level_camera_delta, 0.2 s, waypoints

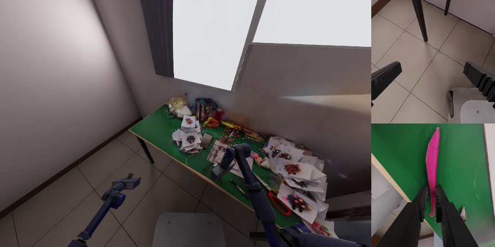R 201 724 256, 0 100 -1, 86 0 50, 9. L -430 884 297, 1 83 56, 100 0 -1, 82. Base. Camera 746, -2 69 72, 100 2 0

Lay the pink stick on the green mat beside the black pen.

R500502501500500500495 L500500500500500500500
